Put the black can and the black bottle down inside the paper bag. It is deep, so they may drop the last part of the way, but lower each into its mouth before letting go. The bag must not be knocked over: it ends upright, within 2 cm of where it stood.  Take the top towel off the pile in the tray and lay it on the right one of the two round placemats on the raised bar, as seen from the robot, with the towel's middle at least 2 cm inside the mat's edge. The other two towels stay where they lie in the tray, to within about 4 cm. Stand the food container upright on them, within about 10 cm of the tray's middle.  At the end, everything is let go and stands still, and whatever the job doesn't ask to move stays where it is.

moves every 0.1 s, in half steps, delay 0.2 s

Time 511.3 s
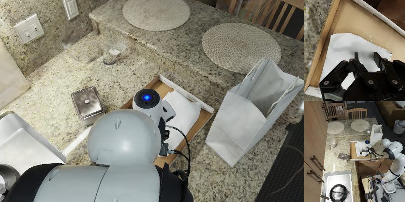C553 R500714367503598518402500519044e486576268

R501506504500500500460
R501506504500500500460
R501506503500500500460
R503506499500500500469
R503508497498500499478
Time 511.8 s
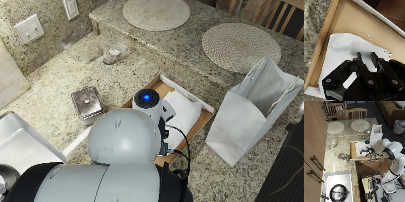C553 R500714368503598518402500518026e486576269

R502506494498502499488
R502504494498502499490
R502504494498502499490
R502502494498502499490
R502502494
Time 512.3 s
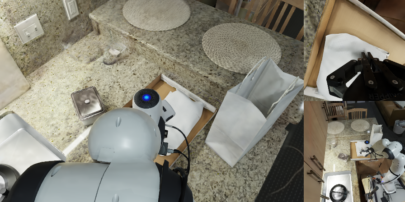C553 R500715368503598518402500518009e486576269

R502502494
R502502494
R502502494
R502502494
R502502494
R502502494
R502502494
R499500496
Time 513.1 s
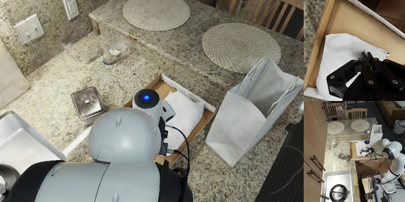C553 R500715368503598518402500519009e486577270

hold
hold
hold
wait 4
R501458503
R504416506
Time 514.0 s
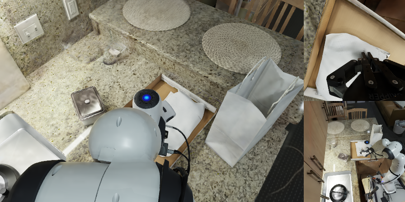C553 R500716368504598518402500519009e486576269

R510370514
R513330525506500500491
R508352528511498499491
R515346537516500497491
R524348542521502494491
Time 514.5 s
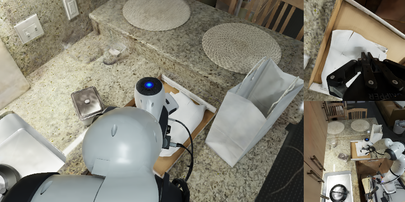C553 R502704368504599514402501521009e486574263

R544342557527508490491
R560336568534514486491
R545372555527510488491
R550376559532512487491
R557374569535512484491
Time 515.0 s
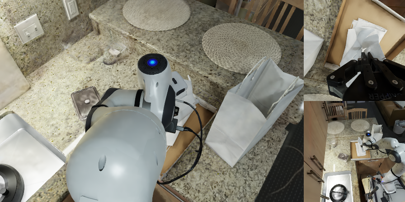C553 R510681374510597523404503526009e485570253

R573364585540514482491
R554388573534510486491
R557386576535510484491
R564386587535508482491
R578376602539508479491
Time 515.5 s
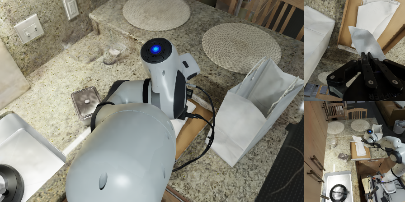C553 R522665383522591536407508536009e486569250

R558400587530504485491
R563404595531502483491
R570404607532502479491
R584394621535502476491
R561412600529500482491
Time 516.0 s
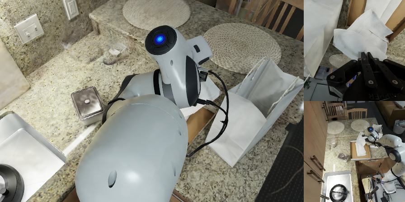C553 R535651393534582546411513543009e488570253

R564408606529500482491
R538426582523498487491
R518438565520496492491
R501452549515496494491
R494456538513494498491
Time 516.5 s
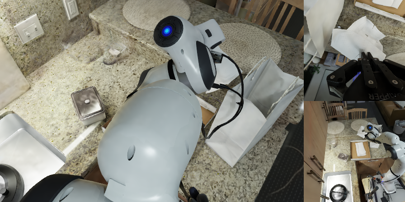C553 R549642405545572553414518548009e491573260

R489456532511494497491
R490456530511494497491
R490464524509494499491
R491478516506496500491
R493492508
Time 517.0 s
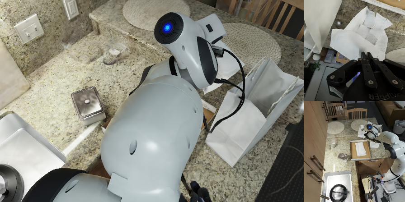C553 R549638409546569556414517548009e491574262

hold
hold
R503504499
hold
hold
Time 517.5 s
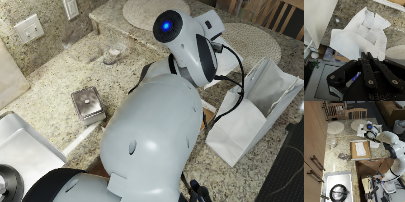C553 R548636411545568558414516547009e491574263

hold
hold
hold
hold
hold
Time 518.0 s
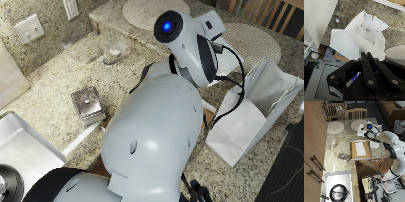C553 R548636411545568558414516547009e491574263

hold
hold
hold
hold
hold
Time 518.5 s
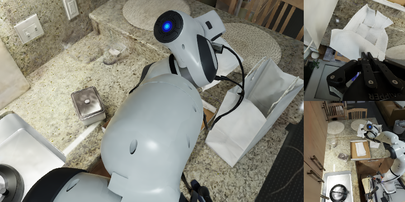C553 R548636411545568558414516547009e491574263

hold
hold
hold
hold
hold
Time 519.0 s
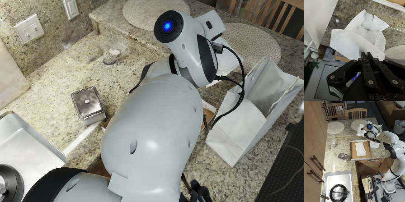C553 R548636411545568558413516547009e491574263

hold
hold
hold
hold
hold
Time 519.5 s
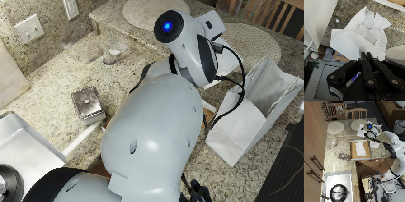C553 R548636411545568558413516547009e491574263

hold
hold
hold
hold
hold
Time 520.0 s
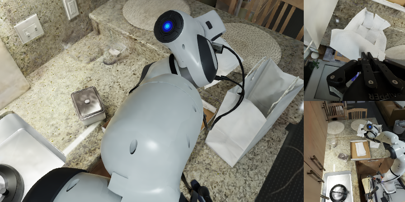C553 R548636411545568558413516547009e491574263

hold
R518506521506502496491
R538512544512504489491
R547516556515506488491
R560524575518508485491
R564526587518508483491
R567524596521508482491
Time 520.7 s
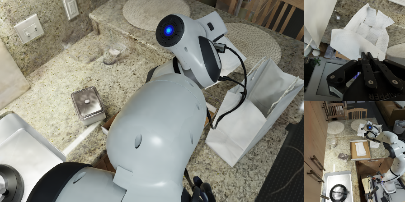C553 R552637413547564560414517549009e492575266

R567522602521508482491
R568520605521508482491
R568516607521508482491
R568510607518506485491
R565506608515504488491
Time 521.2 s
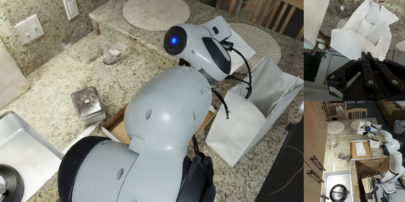C553 R565642427556553563419519556009e496586281

R565502608512502489491
R570500607511500493491
R572502606506500494491
R575504605504500495491
R566528594
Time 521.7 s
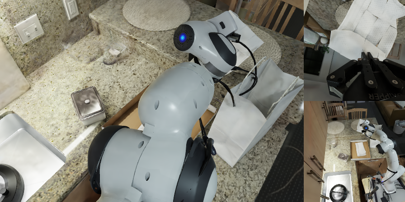C553 R575643440559547565421519558009e501598292

R558552585
R548566573
R532580557
R518580540
R510574528
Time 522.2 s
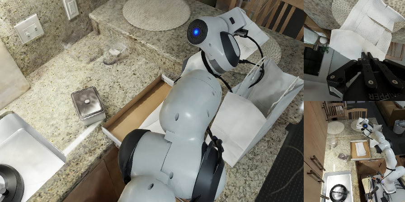C553 R586651453559547565421520558009e510620302

R504560520
R503538516506500496491
R502530513505502497491
R501526511505502497491
R499526510
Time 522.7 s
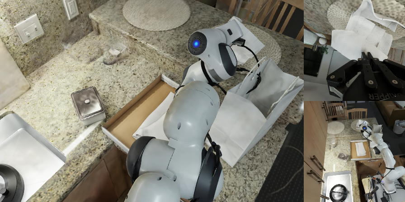C553 R587662456559547565421521557009e513631305

R497528509
R497528509
R494528511
R494528511
R494526511
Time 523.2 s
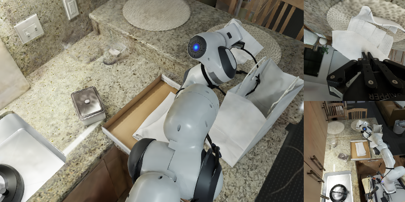C553 R588666456560547565421521558009e513634305

R494520511
R492512510
R493508508
R493504508
R493504508
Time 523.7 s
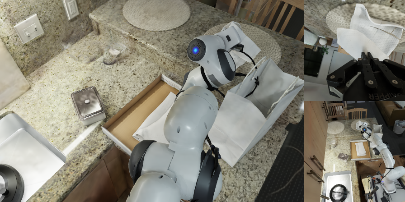C553 R588669456560547565421521558009e513637306

R493506508
R494504506
R499502504
hold
R504496499
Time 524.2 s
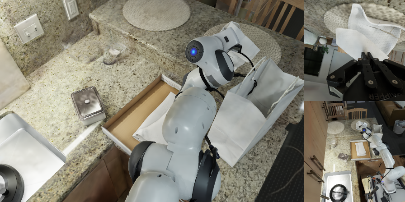C553 R587670457560546566421520558009e513638306

R503496497
R503498497
R503500497
hold
hold
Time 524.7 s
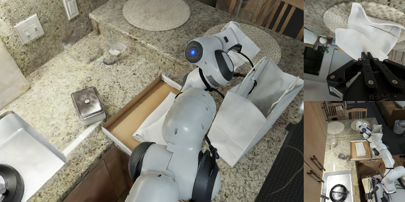C553 R587669457560545566421520558009e513639306

hold
hold
hold
hold
hold
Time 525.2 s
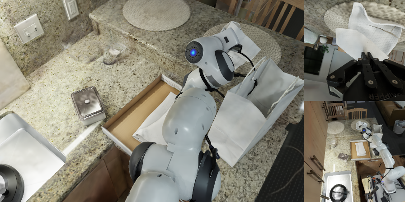C553 R587669457561545566422521558009e513639306

hold
hold
hold
hold
hold
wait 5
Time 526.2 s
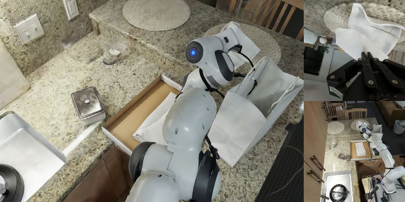C553 R587670457560545566421520558009e513639306

hold
hold
hold
hold
hold
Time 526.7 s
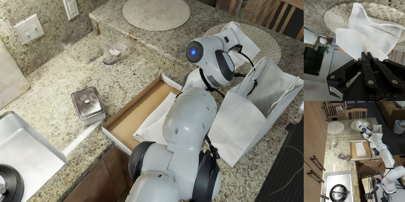C553 R587669457560545566421520558009e513639306

hold
R499500502500500500526
R499500502500500500526
R499500502500500500525
R500500500500500500516
R500500500500500500507
hold
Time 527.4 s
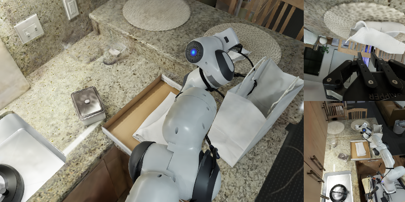C553 R587669457560545566421520558032e513639306

hold
hold
hold
hold
hold
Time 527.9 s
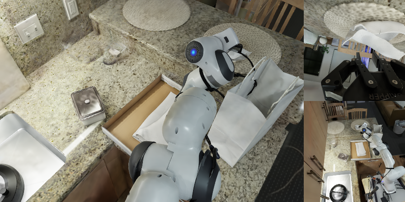C553 R587669457560545566421520558035e513637306

hold
R483470488500500500506
R466440476500500500506
R446410461496498499505
R434390446491498501500
R422388436482492504500
R416394430475486506500
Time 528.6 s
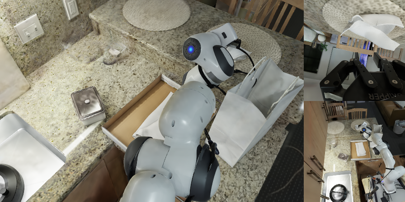C553 R582661457559543568420521556041e510628305

R412404429466478508460
R407414431460474508460
R432448446468480506462
R459480459477488505471
R487512470486496504480
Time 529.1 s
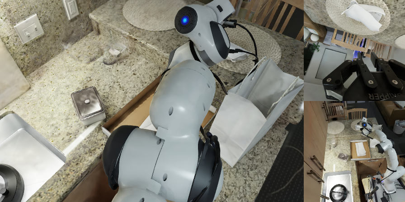C553 R567637450551552568414526545024e505604296

R504528480490500505490
R511528485492502504500
R512518489494502504500
R511508493
R506500496
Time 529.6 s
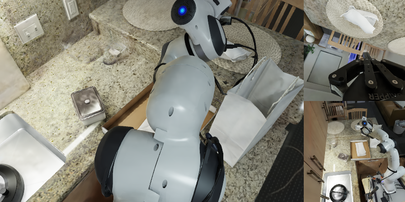C553 R563636446548557566413528539000e503598291

hold
R500496500
R499496502
R499496502
hold
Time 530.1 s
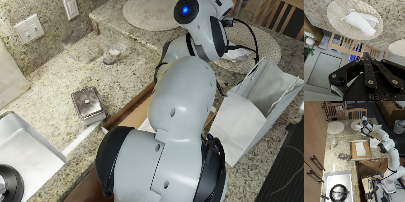C553 R564637445548559565412528539000e504598291

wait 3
R488514504498498499500e499504504
R452554511487494500500e494512511
R394614520472488501500e489522522
R329676521458480501500e482536536
R360646521467482498500e485534531
R330668511461478496500e481544538
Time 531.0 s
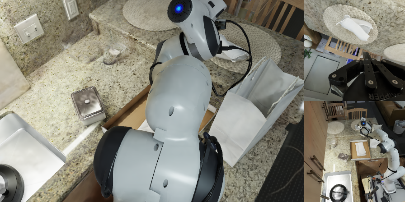C553 R555645446545565561411530534000e503598292

R303684491453474491500e477552543
R349642490463480492500e485542533
R312650476459476491500e477550537
R293648457456472486500e472556539
R262646436451466482500e467564542
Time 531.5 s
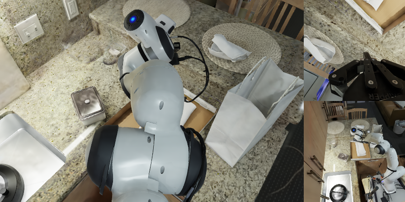C553 R514679444537582543408537508000e497606299

R325604455467474485500e477552532
R335582452472476484500e475554532
R351558446475476481500e478552528
R347542439477476482500e476554528
R355524441480478483500e477554526
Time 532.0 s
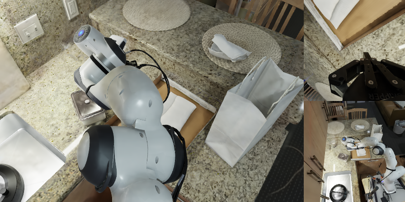C553 R476697432538588528412544481000e491612304

R385510453486482485500e480548523
R422502470492488487500e485542518
R460506489499494491500e493534515
R490512505e501528511
R508516515
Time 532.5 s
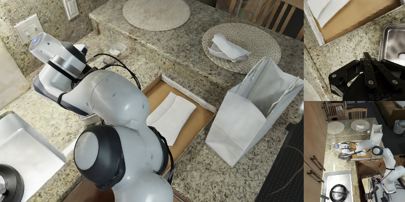C553 R449697418543588521421548462000e487618307

R515518518
R515518520
R513516519
R508514515
R503510511
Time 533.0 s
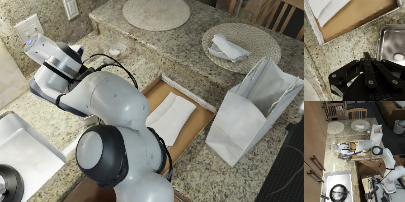C553 R449698418545587521422549461000e487620307

R497504508
R497500503
R495498503
R496498501
hold
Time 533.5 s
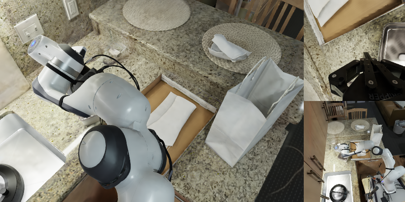C553 R450699420545587521422550462000e487622308

hold
hold
hold
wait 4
R508528503
R513558506
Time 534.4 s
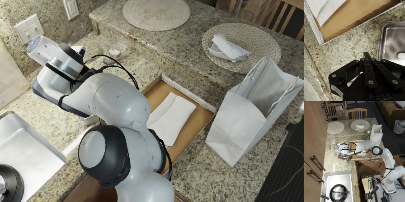C553 R449699420544587522422550463000e487622308

R515572507
R507580504
R498580499497498501500
R472554491499492502500
R447530480499488502500
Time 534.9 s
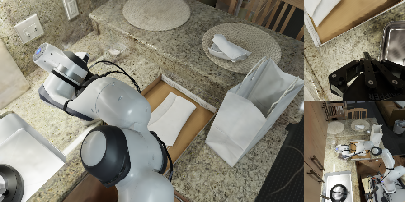C553 R451709420545586522422550463000e487625309

R425508471500482500500
R413496463500476500500
R418494462500478500500
R422494457500476500500
R425492454501474498500
